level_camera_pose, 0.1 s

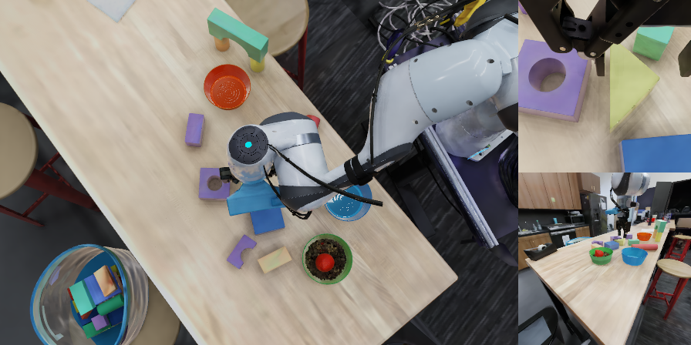R -15 1175 218, 0 100 1, 99 -1 14, 70. Camera 1243, 0 98 19, 100 0 0
R496794304500600501599499514070

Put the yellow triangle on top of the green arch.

R496797304500600501599500514070
